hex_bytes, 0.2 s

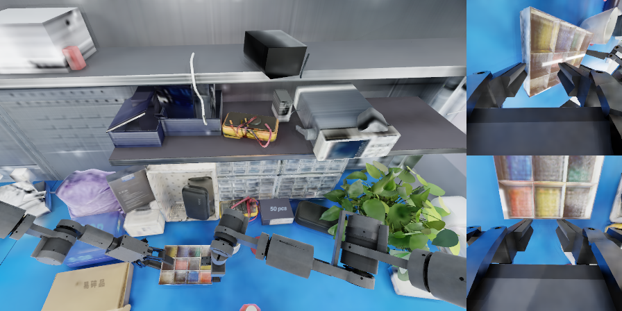R -70 867 310, -11 97 24, -1 -24 97, 39. L -257 851 311, 60 80 0, 80 -60 2, 51. Base. Camera 926, 0 70 72, 100 1 0

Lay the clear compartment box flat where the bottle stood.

80A7C584B88080D82275C7F07CC83E7F87AF7BA54A800800800
